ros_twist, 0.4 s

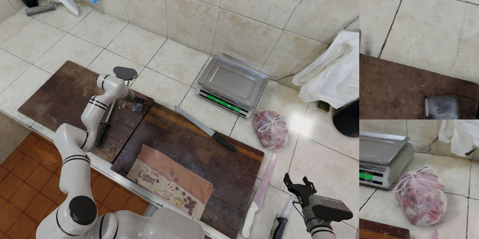R 435 -318 175, 79 22 -57, 28 -96 2, 62. L 470 446 86, 33 9 -94, 27 -96 0, 53. Camera 130 24 927, 38 20 -90, 47 -88 0

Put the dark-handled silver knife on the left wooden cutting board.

right_twist: {linear: {x: 0.000, y: 0.000, z: 0.000}, angular: {x: 0.00, y: 0.00, z: 0.00}}
right_gripper: {position: 0.062}
left_twist: {linear: {x: 0.007, y: -0.122, z: 0.029}, angular: {x: 0.03, y: -0.03, z: -0.44}}
left_gripper: {position: 0.052}
